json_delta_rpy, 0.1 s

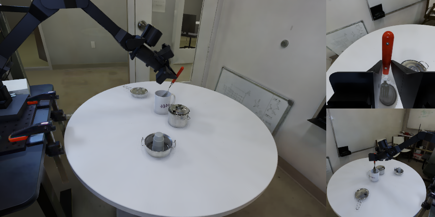R 630 33 197, 82 -12 -56, -27 -94 -20, 13. Camera 313 -634 465, 33 79 -51, 94 -34 7

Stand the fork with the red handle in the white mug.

{"arm": {"position": {"x": -0.5, "y": 0.9, "z": -4.6}, "grip": 0.00}}
